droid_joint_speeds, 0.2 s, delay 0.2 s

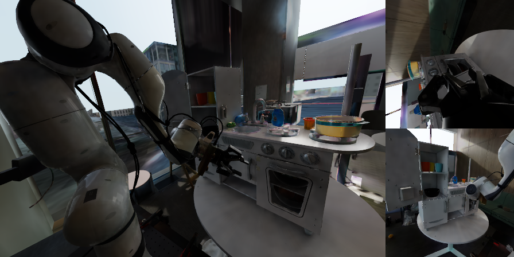R joints -26 -14 17 -157 -95 132 49, 430 -213 357, 33 -83 -45, -15 43 -89, 61. Camera -75 -370 681, 75 61 -24, 60 -79 -11

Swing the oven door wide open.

[-0.12, 0.60, -0.07, 0.12, -0.89, -0.77, 0.43, 0.30]
